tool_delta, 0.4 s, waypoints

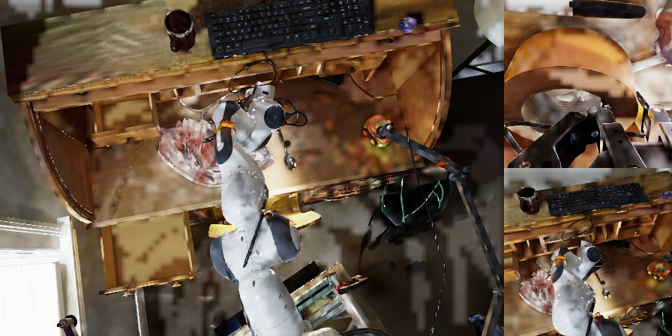R -31 1345 554, -28 83 48, -86 0 -51, 26. Camera 1385, 0 98 22, 100 0 0

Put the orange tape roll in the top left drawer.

R605506380501516501474
